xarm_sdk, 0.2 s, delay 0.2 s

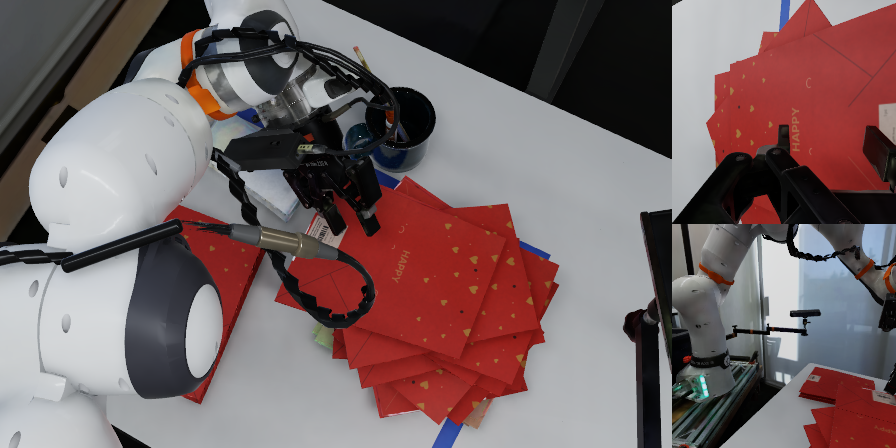R 517 -150 185, -54 -48 -69, 22 71 -67, 58. Camera 50 -183 1251, 40 5 -91, 12 -99 0
arm.set_servo_cartesian([517.1, -149.9, 185.1, -135.7, -16.0, 147.5])
arm.set_gripper_position(561)

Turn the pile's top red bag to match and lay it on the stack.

arm.set_servo_cartesian([536.7, -101.4, 169.6, -132.5, -19.2, 140.9])
arm.set_gripper_position(558)
